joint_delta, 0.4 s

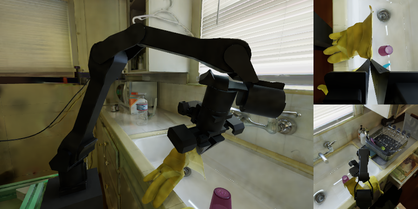R joints -40 116 100 -85 -22 -131, 306 -176 120, 11 39 -92, 99 -4 10, 0. Camera 35 -457 310, 44 88 -18, 89 -45 1

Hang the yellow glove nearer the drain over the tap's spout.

R574382461572524803500
